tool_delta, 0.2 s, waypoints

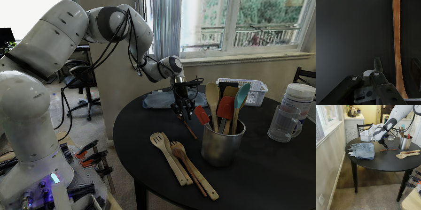R 139 482 770, 18 76 -63, -95 -2 -30, 36. Camera 514, -1 46 89, 100 2 0

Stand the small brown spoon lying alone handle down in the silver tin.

R505505498499503506500
